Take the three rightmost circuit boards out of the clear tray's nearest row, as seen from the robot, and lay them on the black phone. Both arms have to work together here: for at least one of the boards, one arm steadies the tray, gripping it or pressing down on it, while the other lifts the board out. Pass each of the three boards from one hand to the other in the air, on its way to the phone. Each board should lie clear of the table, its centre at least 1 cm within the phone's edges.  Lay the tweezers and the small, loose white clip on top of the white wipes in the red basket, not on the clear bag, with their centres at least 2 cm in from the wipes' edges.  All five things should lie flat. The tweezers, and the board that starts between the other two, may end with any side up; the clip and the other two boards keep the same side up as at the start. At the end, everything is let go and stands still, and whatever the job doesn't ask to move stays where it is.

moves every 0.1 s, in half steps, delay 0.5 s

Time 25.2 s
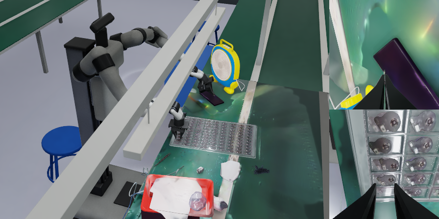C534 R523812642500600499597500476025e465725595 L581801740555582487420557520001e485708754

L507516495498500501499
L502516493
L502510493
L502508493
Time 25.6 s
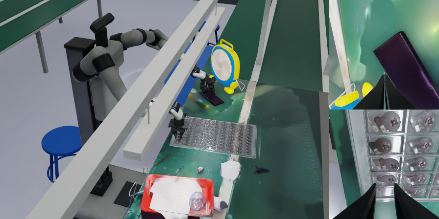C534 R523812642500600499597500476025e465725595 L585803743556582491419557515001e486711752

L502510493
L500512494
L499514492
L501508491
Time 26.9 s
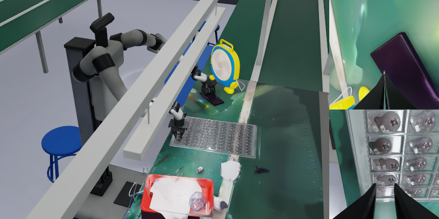C534 R523812642500600499597500476025e465725595 L587808743556583491419556515001e488716750

R502506499 L496510499
R500512500503500501500 L495514498
R499516503 L495512498
R498514501 L497506499499498498514
R500508500 L501502502501498497508
R501504504 L502498499501498497512
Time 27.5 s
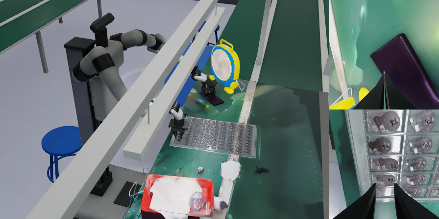C534 R523812642500600499597499476025e465725595 L586809743555583491419556515001e488717749

L503496501501498497507
R501500502500500500508 L504496499
R501500502500500500508 L504496501
R501500502500500500505 L496496501
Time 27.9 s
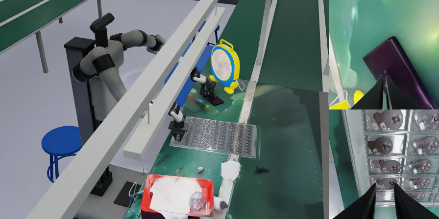C534 R523815642500600500597500477025e465726595 L585811743555583491418555515009e488718749

L491494503
L482488504
L481484511
L486486509
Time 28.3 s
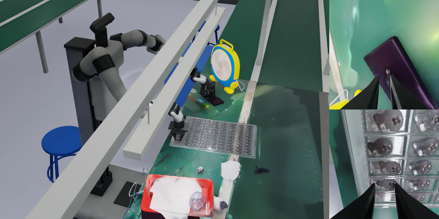C534 R523815642500600500597500477031e465727595 L585811743555583491418556515015e487717750

L492486507
L493486505
L495486504
L498486505
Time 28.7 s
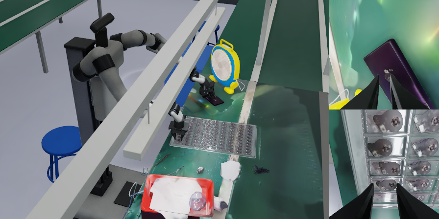C534 R523815642500600500597500477031e465727595 L583809742556583491419556515015e486715751

L499486503
L501484502
L501486502
L501488502
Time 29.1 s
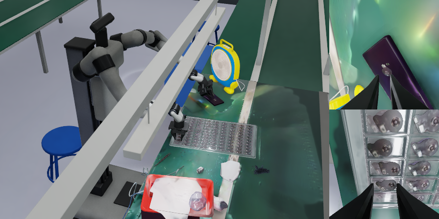C534 R523815642500600500597500477031e465727595 L580807743555583491418556515015e485712753

L501492502
L501496502
L501496502
hold
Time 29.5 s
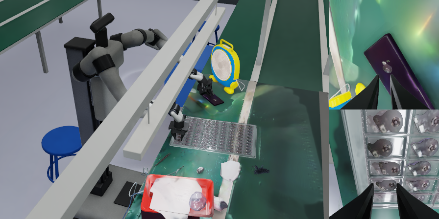C534 R523815642500600500597500477031e465727595 L580805743555583491418556515015e485710754

hold
hold
hold
hold
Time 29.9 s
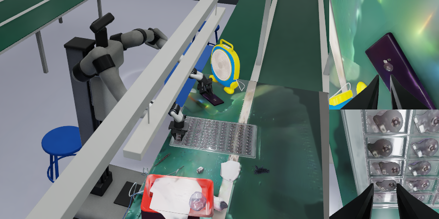C534 R523815642500600500597500477031e465727595 L580805743555583491418556515015e485709754

hold
hold
R500502500 L493500492498506501500
R502502499 L486498484497510499500
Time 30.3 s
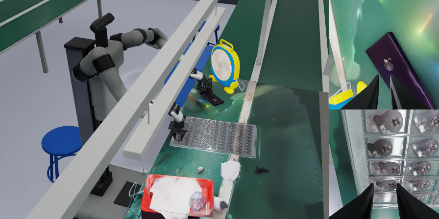C534 R523815642500600500597500477031e465727595 L580804743555583491419556515015e484709754

R503504501 L478496474497516497500
R503506501 L471496466497520497500
R501508504 L466496465497522499500
R501506502 L464498466499522498500
R503506501 L465498468499522496500
R503506501 L464498466497522497500
R503506501499500498494 L463498469497522499500
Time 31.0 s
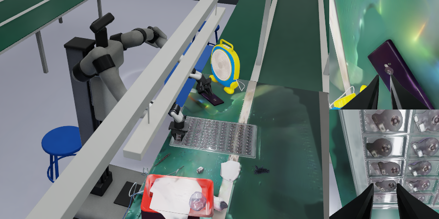C534 R523816642500600500597500477031e465727596 L577802738557581484422559520015e483706756

R503506501501500497494 L465496468497522497500
R499506503502500499490 L466496465497522497500
R497504503502500499493 L464498466499522498500
R497504503500500500494 L464498464499522498500
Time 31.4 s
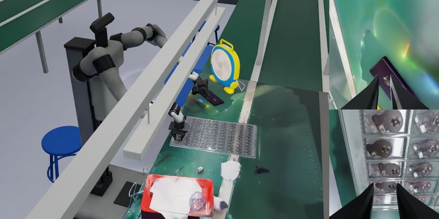C534 R523816642499600500597501476031e465727596 L570801731555579475427561530015e482703757

R497504503500500500494 L464498466497522497500
R497500503502500499504 L464496466497522497500
R499494503 L462498467497522497500
R498486501 L464498464497522497500
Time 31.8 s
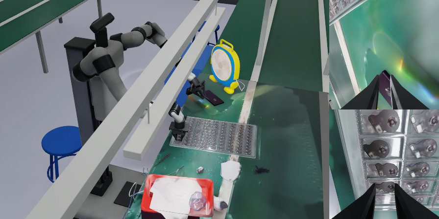C534 R524816642500600500597500476026e465727596 L564800724553577465433563540015e481701758

R497476499 L464498466497522499500
R499474496 L461498463497522499500
R499478496 L462498465497522497500
R499476504503498503500 L462498465497522497500
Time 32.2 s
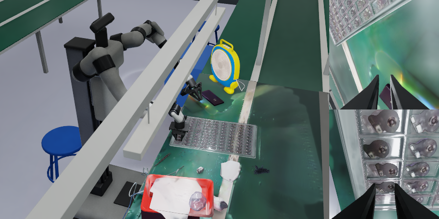C534 R524815643500600500597500476026e465727596 L557798716549574455443567548015e480699759

R502472512510494503500 L464498466497522499500
R508476529517488500500 L464498464497522499500
R510484539523484500500 L464496466497522497500
R508490546529482502500 L462498465497522497500
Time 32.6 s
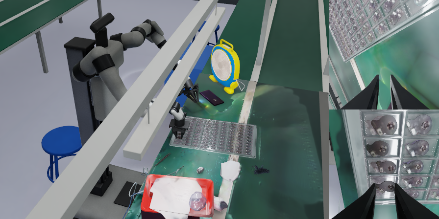C534 R524811643501600501597499476026e465725594 L551797709544572446452569554015e479698759

R507494549529482502500 L462498467497522499500
R507496549529482502500 L460498466497522499500
R507498549529482502500 L462498465497522497500
R507496549529482502500 L462498465497522497500
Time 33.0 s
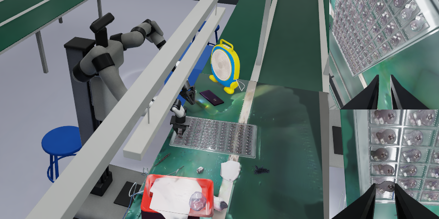C534 R526807648501599511599501484026e465724593 L545796702538570440461571558015e479698759

R506496551529480502500 L462498465497522499500
R507494555529480502500 L463500462497520499500
R509494554529482502500 L467502463497520497500
R506492553529482502500 L480506467497514499500
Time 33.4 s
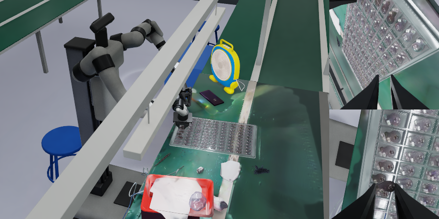C534 R529805659498595532600503499026e464726593 L539795695531568433472573562015e479698759

R504494547525484504500 L489512476499506503500
R504496535518488502500 L495514485
R502492529513492502500 L494512494
R500490523509494501500 L496510501e496512506
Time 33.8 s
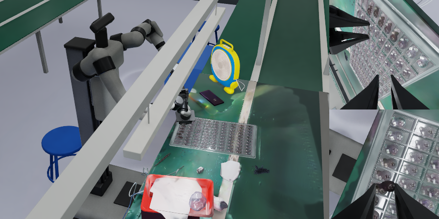C534 R531804669491587549599502514026e465729596 L533794689523567429482575564015e479699759

R499492520506496500500 L497508503e494512506
R499494515506496500500 L486512503
R500496513504496501500 L485516505
R501496508503498501500 L492508503
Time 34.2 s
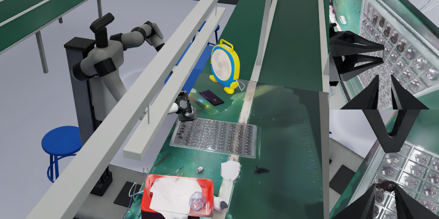C534 R532803676485579559597501522026e466732601 L531795685521565427483576562015e479701759

R499494509
R499492509
R497492510503498501500
R498492507
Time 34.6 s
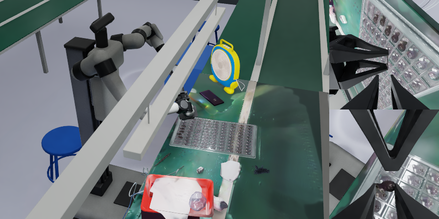C534 R532802679484577562597500525026e467733602 L531796685521565427483576563015e479703759

R498496505
R499496503
R499496504
R499496503
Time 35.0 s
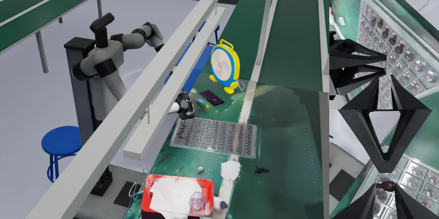C534 R532801680484577562597500525026e467733603 L531795685521566427483576563015e479703759

R499496504
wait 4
L501506496
L502510493
L504514488
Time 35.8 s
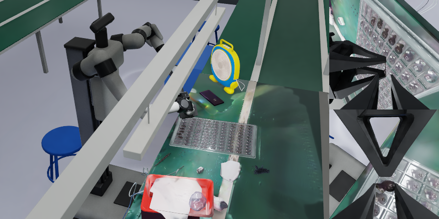C534 R532800681483576563597500526026e467733603 L531796685520566427483575563015e479703759

L505516485
L503514486499500498494
L502510489499500498494
L503508497500500500494
L506504500
L504502501501500497493
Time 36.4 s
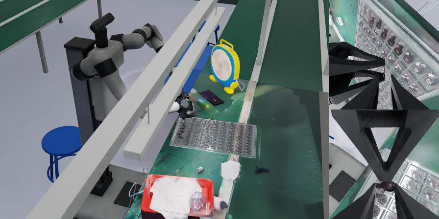C534 R532800681483576563597500526026e467733603 L532798683520566428483575564015e479705759

L502502499502500499495
hold
hold
R499500498500500500514
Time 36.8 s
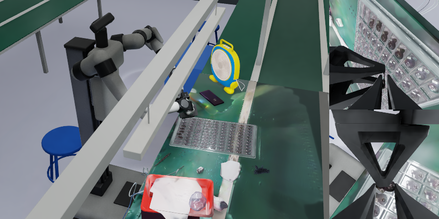C534 R532800681483576563597500526026e467733603 L532799682520566427483575563004e480707758

R499500498500500500507
hold
Le493506505
R502504493 L499492504e492500507
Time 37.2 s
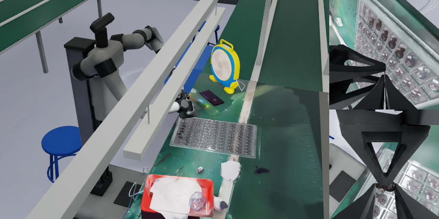C534 R532801681483576563597500526026e467733603 L532799682520566427483575563001e480708758

R502508489 L491490510
R499512473494506500500 L499486528501496502499
R500518458487512500500 L507482538499490503499
R494516447481520500500 L522484543499484503499
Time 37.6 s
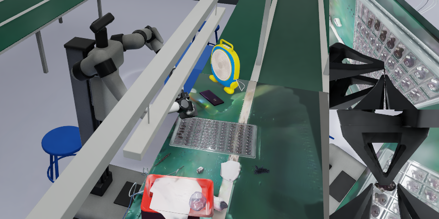C534 R532800681483576563597500526033e467733603 L533800682521566428484575564001e479707758

R490508444478524497500 L532492546501480502499
R490504442476524498492 L539498548503476501499
R490506438474526499492 L542498551503474503499
R491506440474526499500 L539498550503476503499
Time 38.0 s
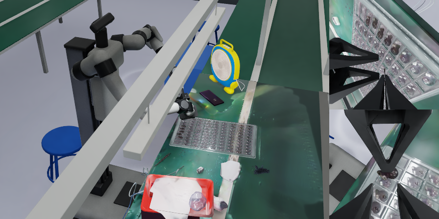C534 R532802677484578561597501523033e466732601 L532798686521567429481574565001e479705759

R490504442474526499500 L540498551503476503499
R490504442474526499500 L541502553505476502499
R488504443476526498500 L542502551505476502499
R490510448478522497500 L541500549506476504499
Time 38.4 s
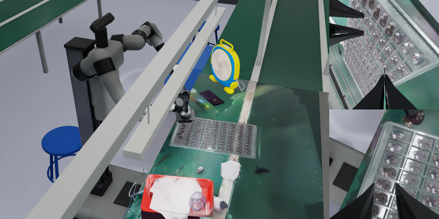C534 R529803665495588548600504503025e462730593 L539797696531569434468573561001e478701760

R489516453480520499500 L542498551506476504499
R494526470487514498500 L544496552504476501499
R498534484493506498500 L542496553503476501499
R497534491 L540498551503476503499
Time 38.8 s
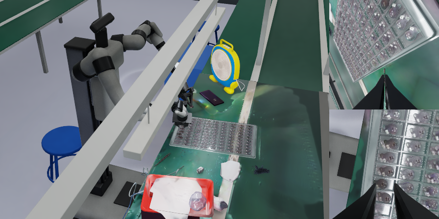C534 R527804656502594534599503486025e461728590 L545799705538571441458570557001e478700760

R497526497 L544498550505476502499
R503512501 L543496548503476503499
R503506501 L542498546503476503499
R501504497 L542500544503476503499
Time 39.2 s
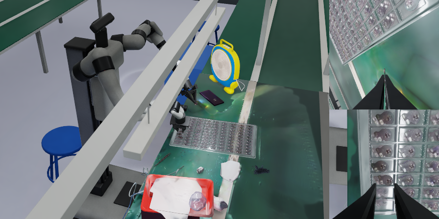C534 R526808649505597525597501476025e460728589 L552799715545574450446567551001e478700760

L542498544503476503499
L540498545503476503499
L542498544503476501499
L542498544501476502499
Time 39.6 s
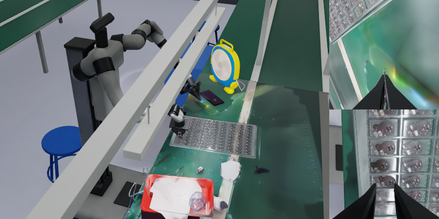C534 R525811649505597524597501476025e459730589 L560800726550577461436563544001e479700760

L540500545501476504499
L540498545503476503499
L541498543503476501499
L525498523500484500499
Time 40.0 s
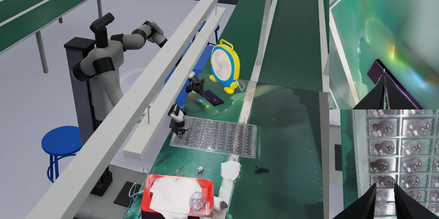C534 R525811649505597524597500476025e459730589 L567801736554580473428560535001e479702760

L522502520498488501499
L525504523499486503499
L523504522501486502499
L516510509500492500499
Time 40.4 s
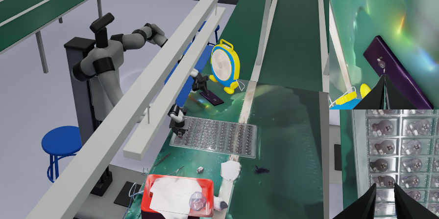C534 R525811649506597524597500476025e459730590 L574801746555582484422557524001e481705759

L514514503
L510516503
L506514500498498501499
L504512499
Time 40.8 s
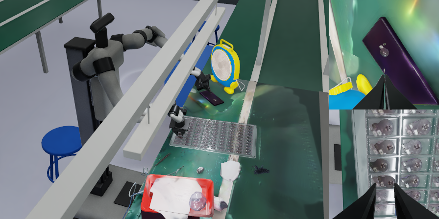C534 R525811649506597524597500476025e459730590 L578802750555583490419556518001e482708757

L502508499
L502506499
L502508499
L504510499
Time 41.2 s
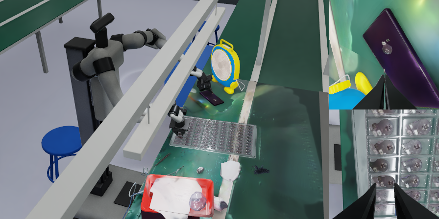C534 R525811649506597524597500476025e459730590 L580805752556583491419556515001e483712756

L501510497
L501506497
hold
hold
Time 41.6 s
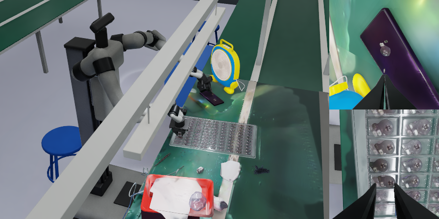C534 R525811649506597524597500476025e459730590 L581806752556583492419556515001e483714755

hold
hold
hold
hold
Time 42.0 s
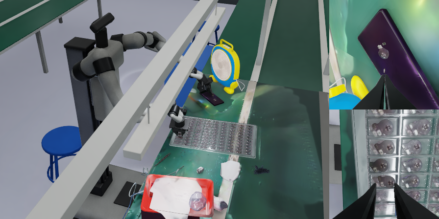C534 R525811649506597524597500476025e459730590 L581808751556583491419556515001e483715755

hold
hold
hold
R500502500 L500506500
